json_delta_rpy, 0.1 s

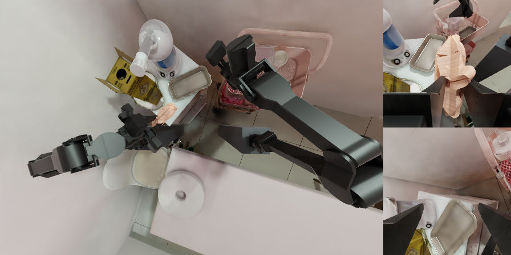R 334 -99 255, 67 31 -68, -36 -65 -66, 86. L 106 133 314, 48 -56 -67, -76 -65 1, 19. Camera 91 -37 709, -4 11 -99, 0 -99 -11

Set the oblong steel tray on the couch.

{"right": {"position": {"x": -10.2, "y": 12.2, "z": -10.6}, "rotation": {"roll": 2.8, "pitch": 1.9, "yaw": -1.4}}, "left": {"grip": 0.00}}
